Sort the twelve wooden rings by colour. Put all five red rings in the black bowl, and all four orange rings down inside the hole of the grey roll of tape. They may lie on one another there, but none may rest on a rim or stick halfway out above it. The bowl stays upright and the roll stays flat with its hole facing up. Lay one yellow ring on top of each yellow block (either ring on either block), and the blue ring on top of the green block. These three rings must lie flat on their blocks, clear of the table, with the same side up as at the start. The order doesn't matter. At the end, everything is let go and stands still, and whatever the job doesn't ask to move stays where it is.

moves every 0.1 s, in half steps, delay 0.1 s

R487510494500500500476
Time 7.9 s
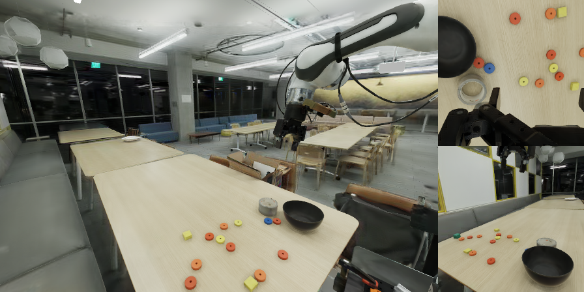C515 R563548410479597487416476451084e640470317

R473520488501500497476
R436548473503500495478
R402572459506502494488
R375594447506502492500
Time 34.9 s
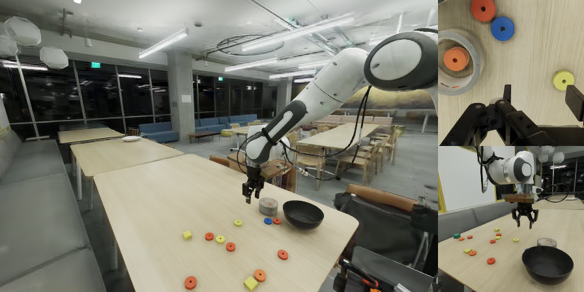C515 R533613427497600499428497430061e601483354

R373538391504504492500
R368552397504504492500
R373574412504504494500
R374592426504504494500
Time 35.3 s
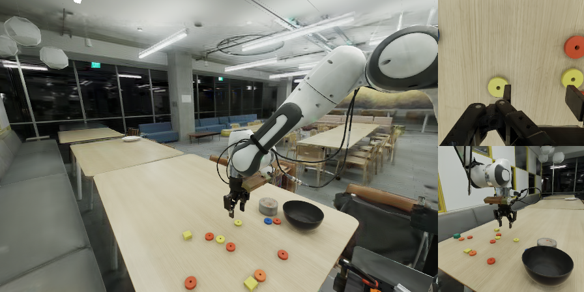C515 R514617407499600498428498430061e593485350

R404608460505504496500
R432616487505504496500
R461602511505502496500
R479582524505502496500
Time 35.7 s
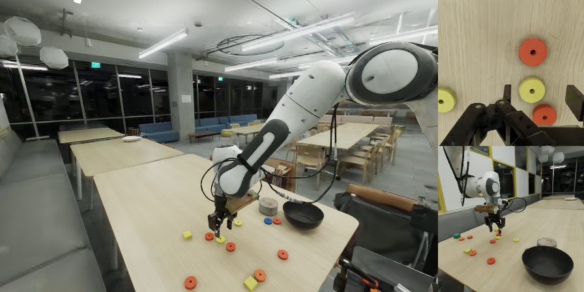C515 R503631398499600498428498430061e584492351

R484550527505502496500
R483528525506502498500
R485516524506502498500
R488512521506502498500
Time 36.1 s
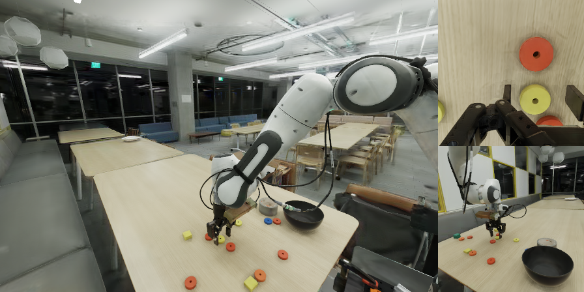C515 R503635399499600497428498431061e581495353

R489514518506502498500
R491514518505502496500
R492514515505502496500
R493514511
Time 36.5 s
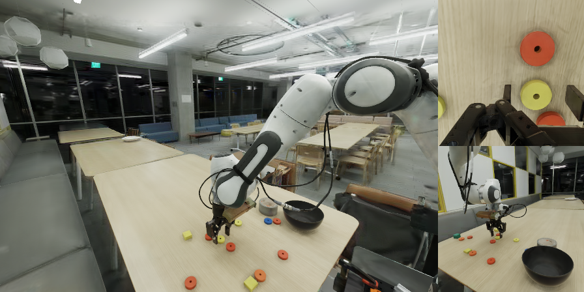C515 R502636400500600499428499431061e581496353

R496510506
R498504501
hold
R501494497
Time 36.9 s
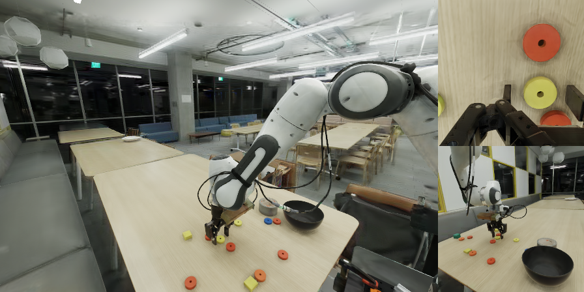C515 R501638401500600500427500431061e579498354

R501494497
R504494499
R506496498
R506496498
R505496496
R505496496
R505496496
R505494496500500500460
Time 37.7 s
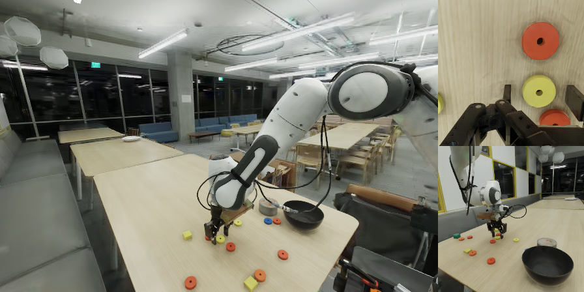C515 R501637402500600500427501431061e579498354

R506494494500500500460
R506492494500500500460
R506494494500500500460
R506478494500500500462
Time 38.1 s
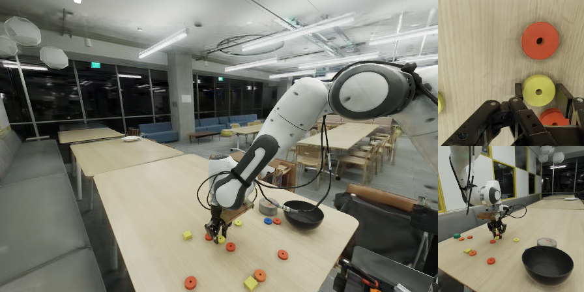C515 R501637401500600500427501431036e579497353

R507462496500500500465
R499442496500500500465
R491428497500500500465
R446430503
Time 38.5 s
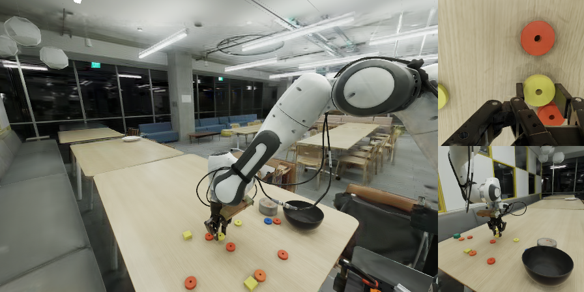C515 R500631402500600501427501431036e580496352

R400438510
R358462518
R333488525
R338522527
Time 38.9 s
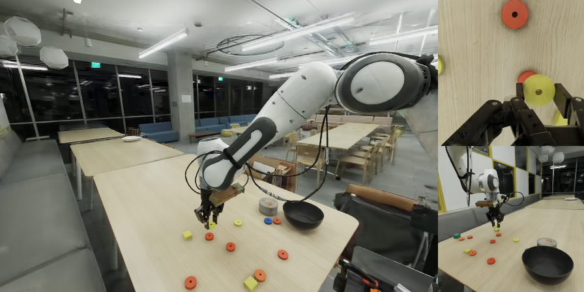C515 R486619402500600501428501431036e578498351

R351548529
R391572526
R424584524
R452578520
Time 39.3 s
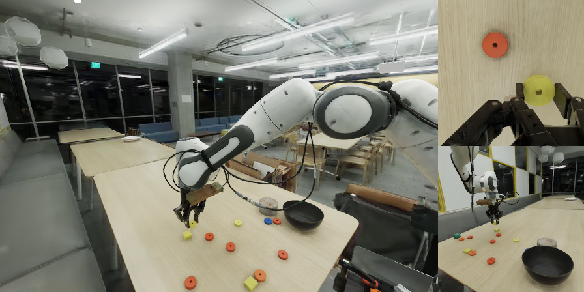C515 R470624404501600501428501431036e569509353

R470566517
R477542512
R480526511
R484514510
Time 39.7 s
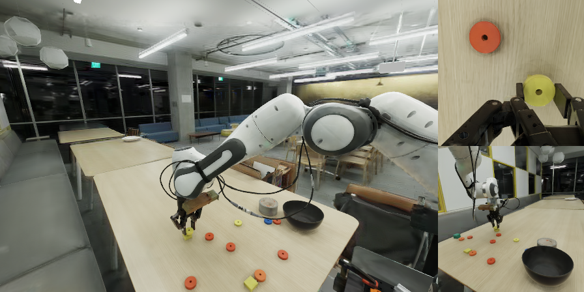C515 R468630405501600501428501431036e566516355

R485512507
R489514506
R491516505
R493516504
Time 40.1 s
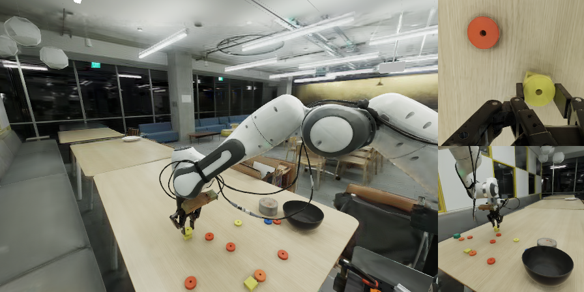C515 R467630406501600501427501431036e565517355

R495512504
R495506504
R496502501
hold
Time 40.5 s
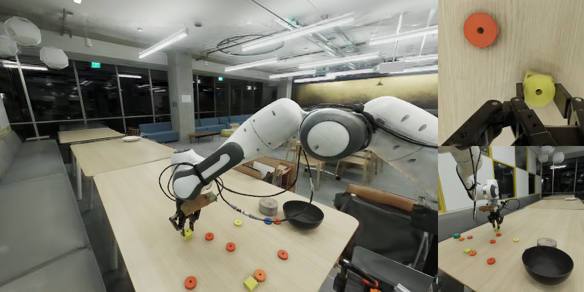C515 R467632407501600501427501431036e565519355

R501496497
R501496497
R503498497
R503498495
R503498495
R503498495
R503498495
R503498495
R503498497498500501517
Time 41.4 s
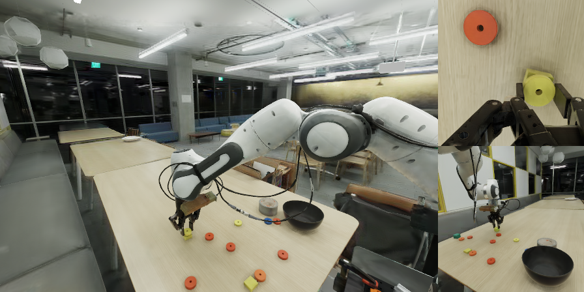C515 R466632407501600501427501431036e565519355

R503496497498500501517
R503482497498500501525
R503470497498500501518
R520452496498500501509
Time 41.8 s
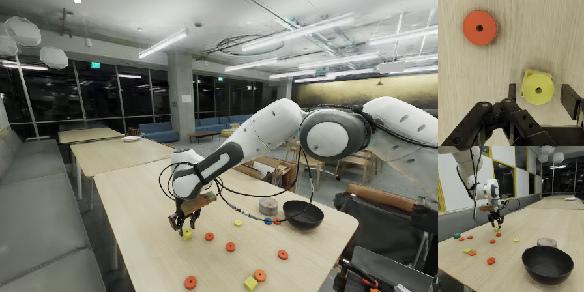C515 R466631407500600501427501431060e565518355

R536438494
R582452492
R625468488
R637506486
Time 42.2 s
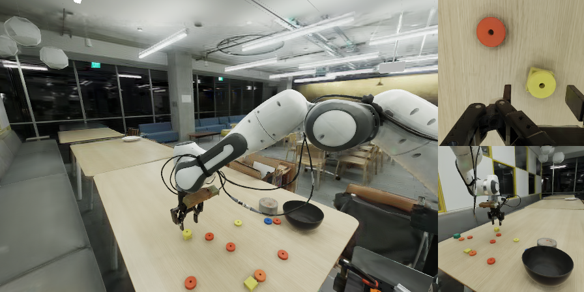C515 R473625407501600500426501432061e569511355

R634536484
R595558483
R558568485
R526554489
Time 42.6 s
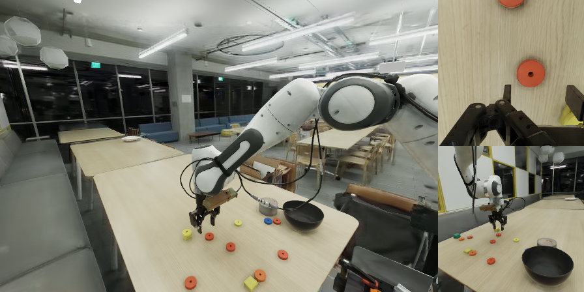C515 R489632406502600499426501433061e575503355

R506540494501496504500
R494522502502496506500
R489514506504496505500
R488510508504496505500
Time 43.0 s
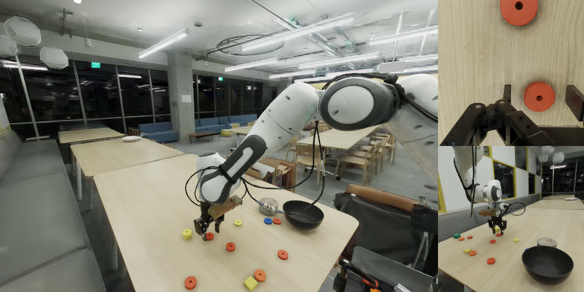C515 R491636404503600499426501432061e575503355

R488508508504496505500
R488508508504496505500
R488508508504496505500
R491508505
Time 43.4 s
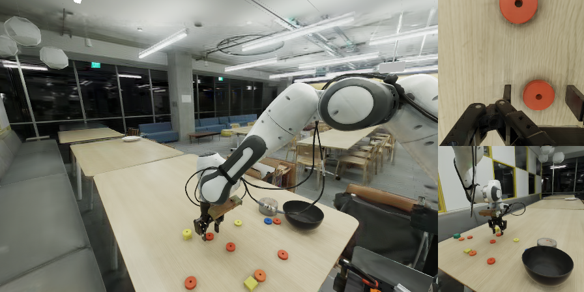C515 R491636405501600499427501432061e575504355

R495508504
R499504503
hold
hold
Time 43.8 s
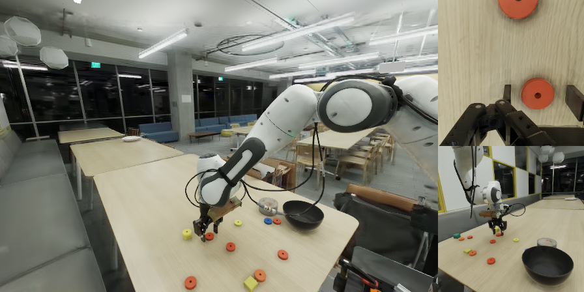C515 R490637405500600500428501431061e574504355

hold
hold
hold
R499498503500500500460
R499498503500500500460
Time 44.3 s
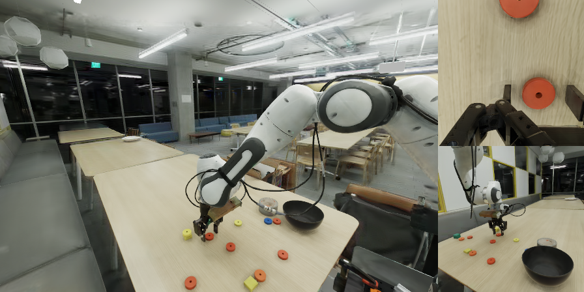C515 R490637405500600500427501431058e574504355

R499498503500500500460
R499496503498500501460
R499480503498500501462
R499464503500500500465
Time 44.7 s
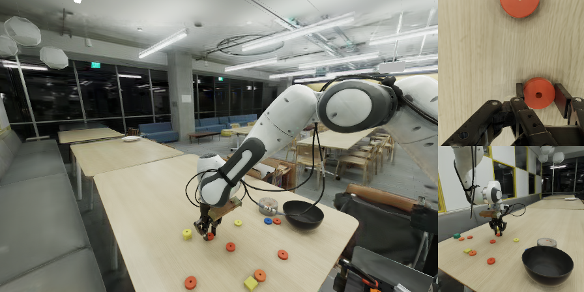C515 R490637405500600500427500431036e574504355

R525432506500500500465
R554404509499500498465
R607392510
R651388510
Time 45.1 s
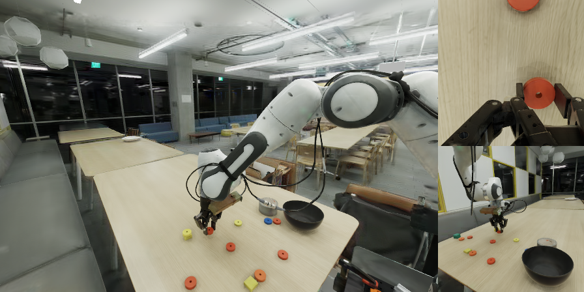C515 R492628408499600502428500431036e579498354

R684402508
R702414504494500496490
R707428500
R704438499
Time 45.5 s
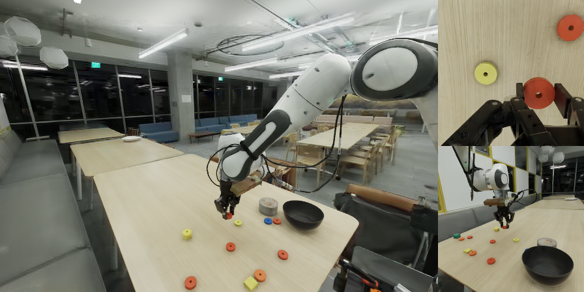C515 R517616414500600501427501431036e593486350

R700450498
R696456499
R692466501
R689474504
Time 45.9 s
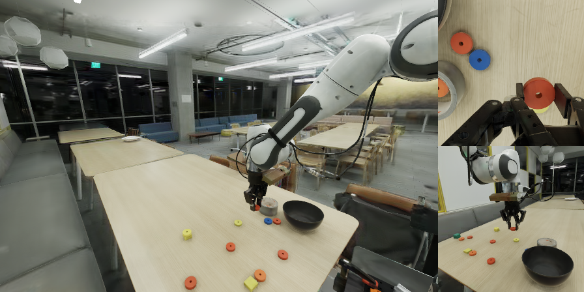C515 R546611417502600499427501432036e608477345

R685486505
R684496508
R678516510
R673534511
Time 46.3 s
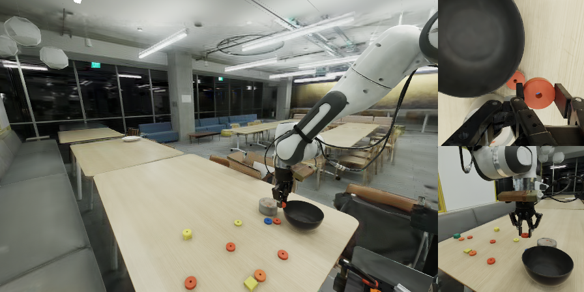C515 R574611421501600498427500432036e618473341

R642564509
R614590506
R566600501
R530606502
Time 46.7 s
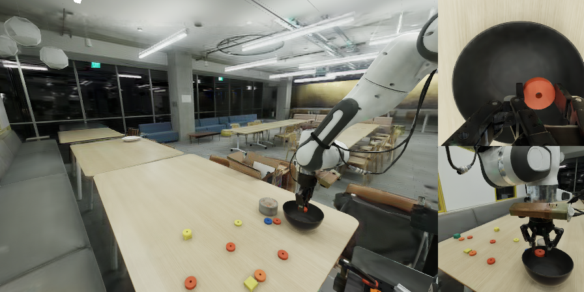C515 R595621422500600499427499432036e620474344

R508586504
R498566507
R492538509
R491518511
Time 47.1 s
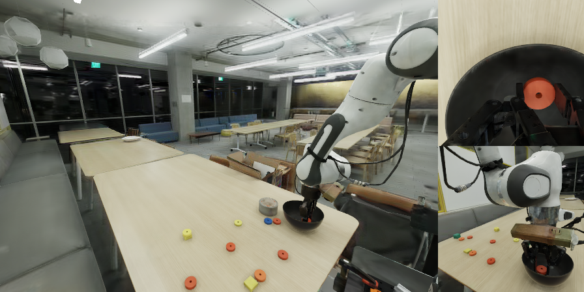C515 R597632420501600499427500432036e616477351

R492504513
R492500513
R494500513
R493500511
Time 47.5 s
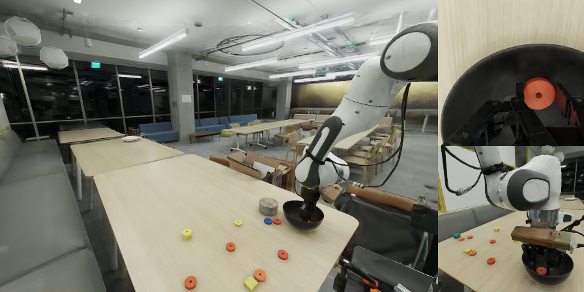C515 R597633421501600499427500431036e615478352

R494502508
R496502506
R499504503
hold
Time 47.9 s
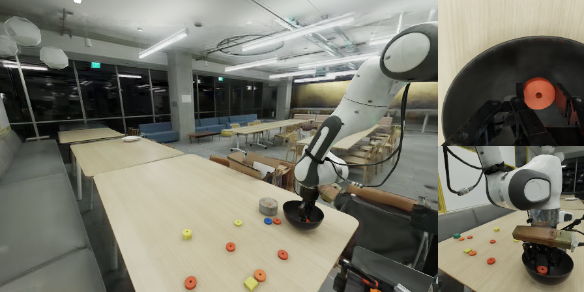C515 R596633422500600500427500431036e615478353

hold
hold
hold
hold
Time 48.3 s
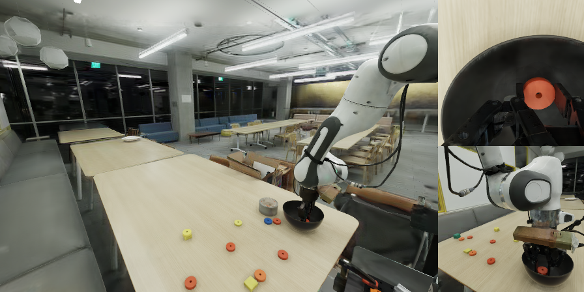C515 R596633422501600499428500431036e615479353

hold
R499498498501500502514
R499496498501500502512
R500478500500500500525
R500460500502500499519
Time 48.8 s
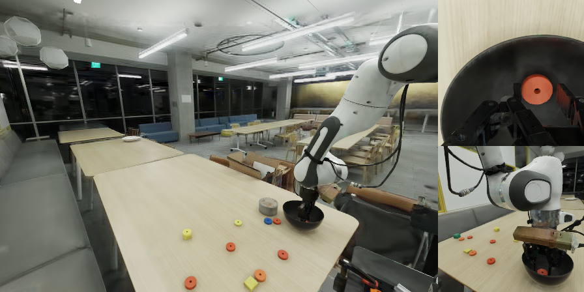C515 R596633422500600499428500431050e615478352

R492414490500500500510
R488372477
R456366439
R428374404
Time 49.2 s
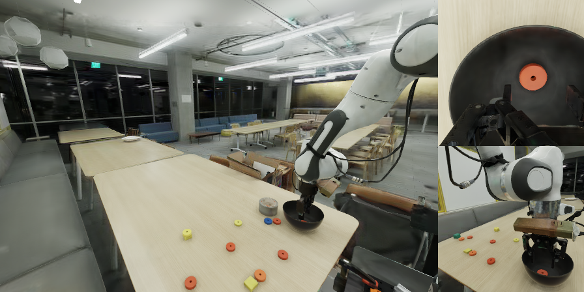C515 R593622423500600500428500430061e619475345

R400424367
R386472342
R386520336
R391550340
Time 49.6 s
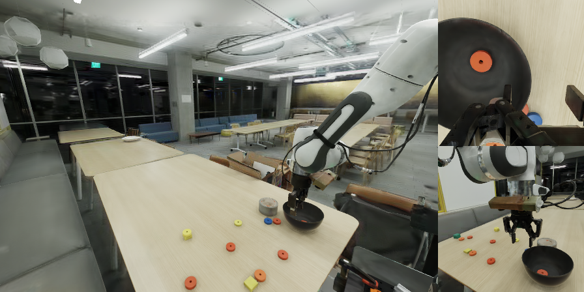C515 R574614404499600499428498430061e623471333

R404574366
R415592385503504497500
R442602422503506497500
R465608453
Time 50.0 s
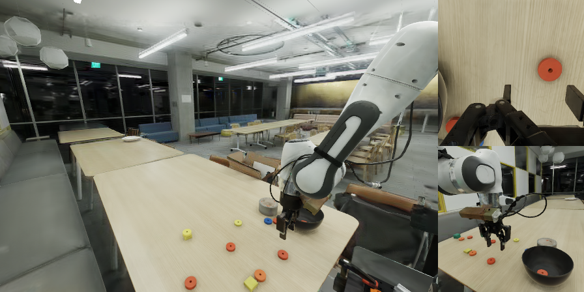C515 R559624385499600500428499430061e616472334

R487590479
R498572494
R498542501
R495522504
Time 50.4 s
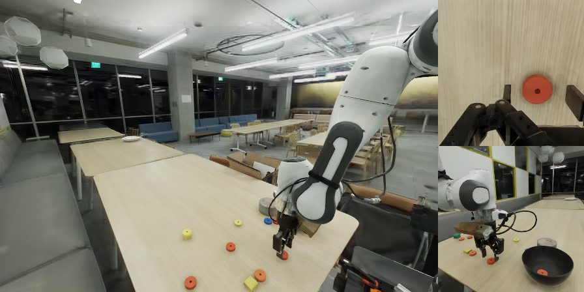C515 R558636382500600499428500431061e607476341

R496508506
R497502503
hold
hold
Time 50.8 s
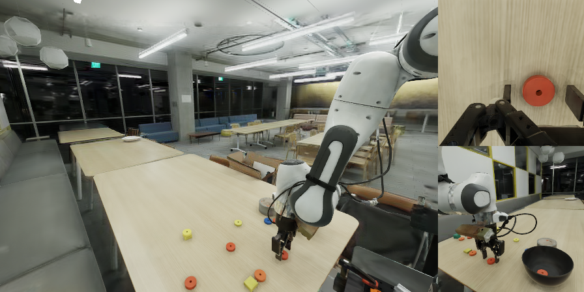C515 R558636382500600499427500431061e605477343

hold
hold
hold
hold
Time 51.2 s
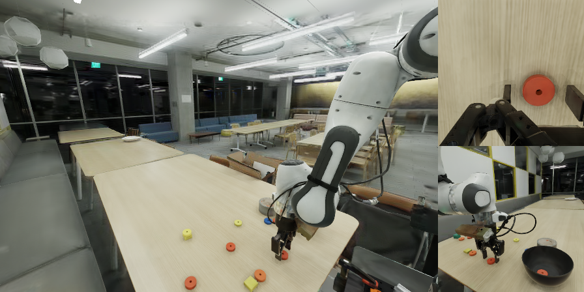C515 R558636383501600500427501432061e605477343

hold
hold
hold
R500502500500498500460
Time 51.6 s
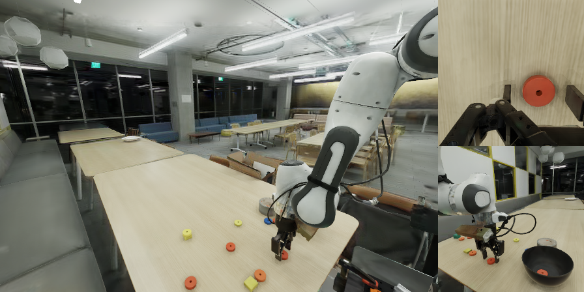C515 R558637382501600500427501432061e605477343

R500504500500498500460
R500504500500498500460
R500502500498500501460
R501482502498500501462
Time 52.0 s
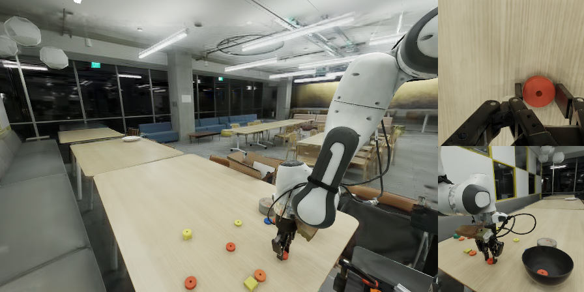C515 R558637382501600500427501431036e605477343

R501464502498500501465
R517422524498500501465
R534382544498500501465
R563364580
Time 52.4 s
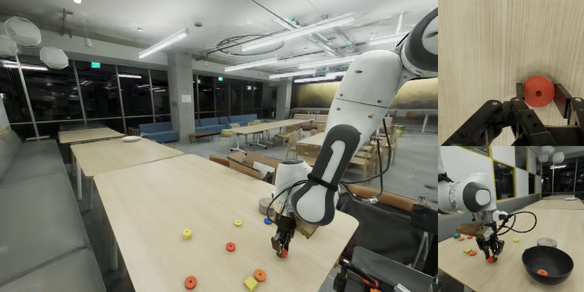C515 R558632385501600501427501432036e609475340

R586360606
R605382623
R611406629
R610448632
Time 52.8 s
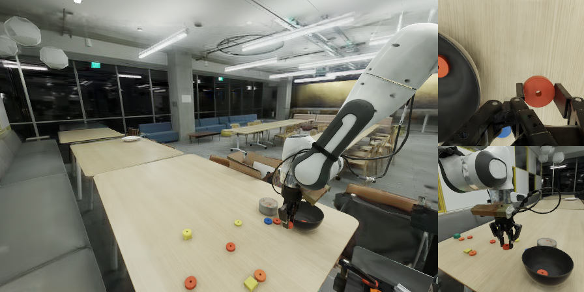C515 R572615405501600502426502433036e621471335

R607480635494496502490
R585532615494496500490
R567576598494496500490
R534606563494496500490
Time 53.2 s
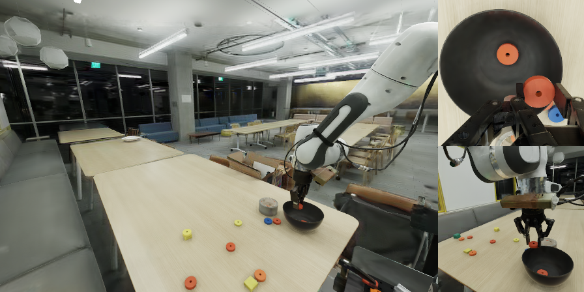C515 R588614423500600503426502433036e622473340

R511618539494496500490
R496598520496496501490
R489572512
R486536509
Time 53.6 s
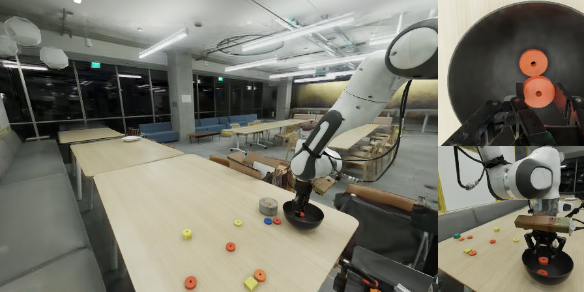C515 R591630427502600501426502432036e614478352

R486512509
R488498508497498505490
R489494506497498505490
R491496503497498505490
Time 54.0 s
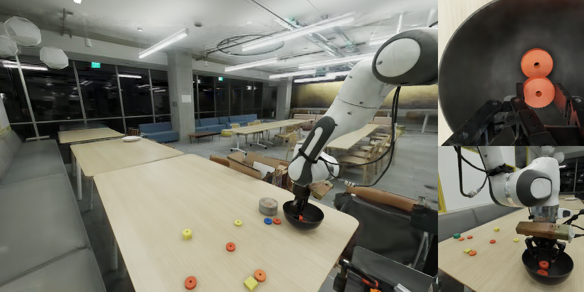C515 R590632428503600501427503432036e612480355

R491496499497498505490
R493498498
R497498497
hold
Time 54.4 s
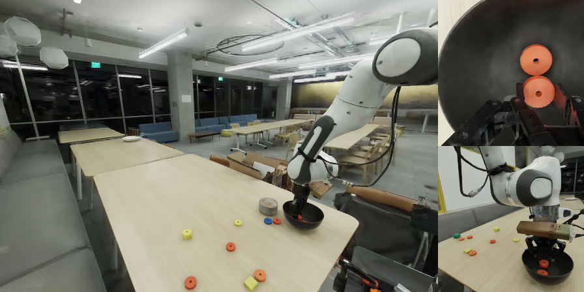C515 R590631428500600501427501431036e612480355

hold
hold
hold
hold
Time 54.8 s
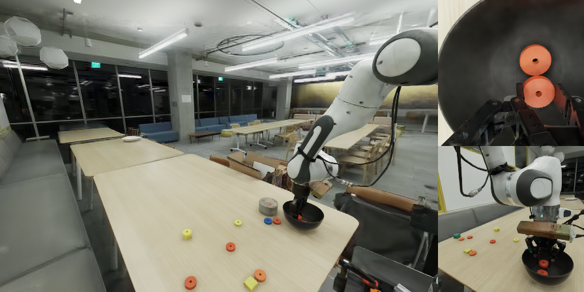C515 R590631428500600500427500431036e612480355

hold
hold
R500498500500500500514
R500496500500500500512
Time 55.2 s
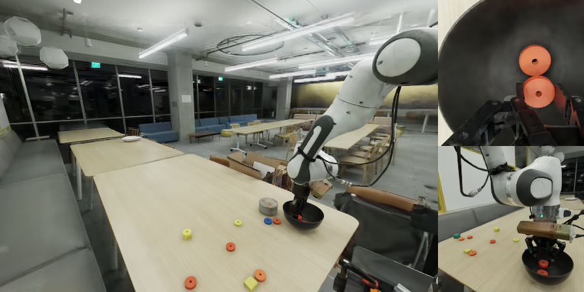C515 R590631428500600500427500431036e613480355

R500480500500500500525
R500464500500500500519
R499434498500500500510
R499408498
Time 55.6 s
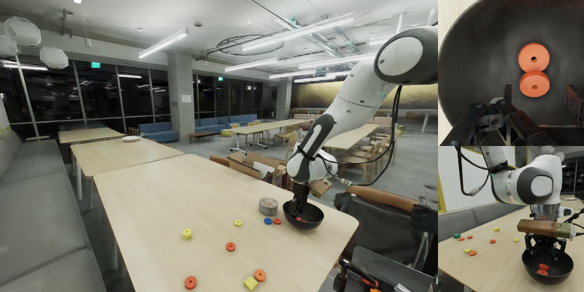C515 R589629428500600499427499431061e614478352

R473402482
R442406465
R398430442
R367452425
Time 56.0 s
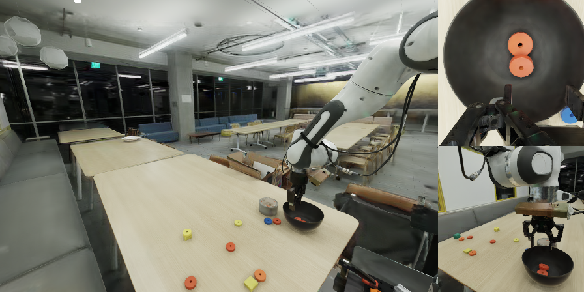C515 R581615426498600499428498431060e617475345

R352478417
R347496416
R349510422503502495500
R352518430503504495500
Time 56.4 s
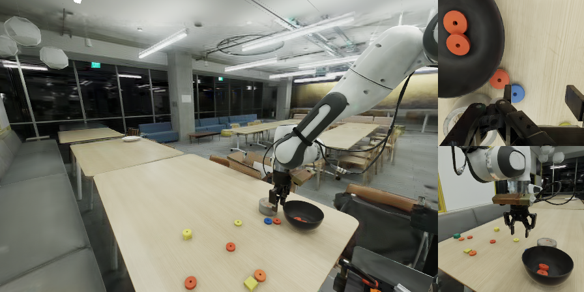C515 R556611412498600499428498430060e614474340

R350532437503504495500
R349542439502504493500
R346558444502502493500
R344570445504502492500
